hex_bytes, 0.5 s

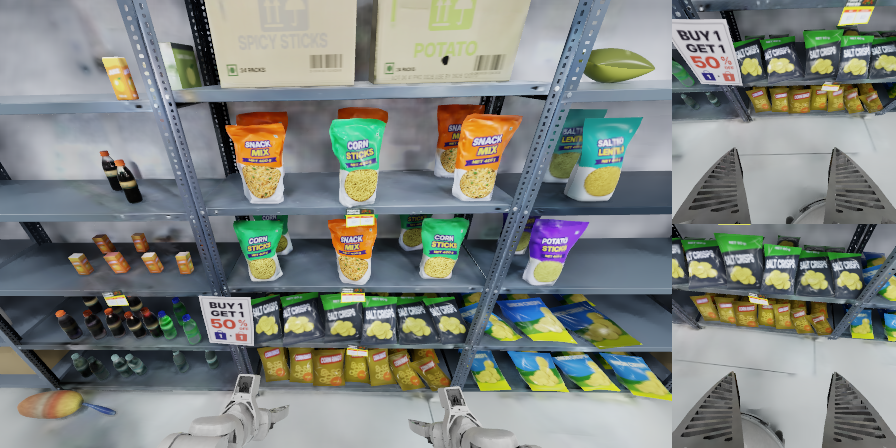R 252 844 375, -2 84 54, 100 -2 7, 118. L -213 803 393, 2 82 57, 100 2 -5, 119. Base. Camera 420, -1 50 87, 100 2 0

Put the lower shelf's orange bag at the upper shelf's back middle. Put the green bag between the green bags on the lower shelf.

8BF7665409A0AFA5F9034AED86D1CC644AE29ED02A800800800
